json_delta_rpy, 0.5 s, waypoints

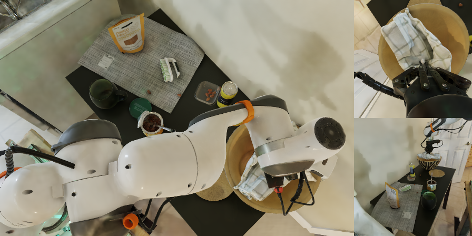R 557 -454 182, -1 -1 -100, 62 78 -2, 10. Camera 242 -311 1104, 23 20 -95, 64 -77 0

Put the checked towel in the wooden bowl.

{"arm": {"position": {"x": 2.0, "y": 0.0, "z": -24.6}, "rotation": {"roll": 0.6, "pitch": -0.4, "yaw": 0.6}, "grip": 0.00}}
